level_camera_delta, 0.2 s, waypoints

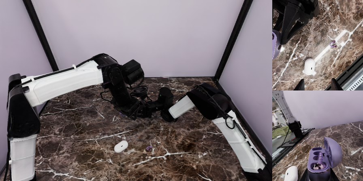R -32 556 502, -94 -4 -33, -32 29 90, 27. L -26 474 408, 25 97 3, 72 -17 -68, 40. Camera 651, -1 64 77, 100 1 0

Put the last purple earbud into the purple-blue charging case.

R500500500500500500473 L519531494500531498501
